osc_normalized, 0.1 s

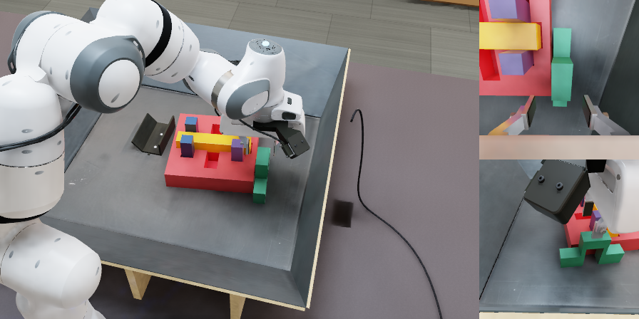R 521 -264 135, -2 0 -100, 18 -98 0, 61. Camera -331 -448 1076, 64 18 -75, 27 -96 0

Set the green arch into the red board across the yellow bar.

[0.000, 0.000, 0.000, -0.001, -0.004, -0.004, -0.53]
